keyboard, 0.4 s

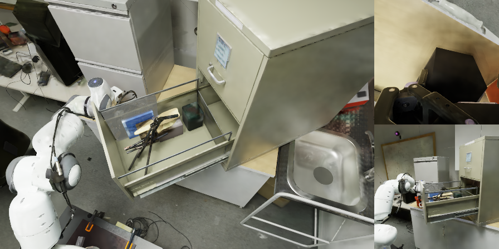R -417 1042 754, 1 99 15, -99 3 -15, 90. Camera 1099, -1 83 56, 100 1 0

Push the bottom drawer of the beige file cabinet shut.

> r2
